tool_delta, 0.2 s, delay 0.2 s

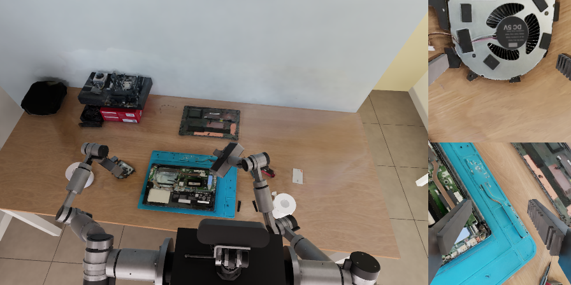R 7 1082 638, -39 74 55, 60 -26 76, 50. L -510 1242 635, 10 98 15, 83 0 -56, 91. Camera 1277, 0 83 55, 100 0 0

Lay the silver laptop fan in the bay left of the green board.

R496499502500499500499 L496498516499500500501
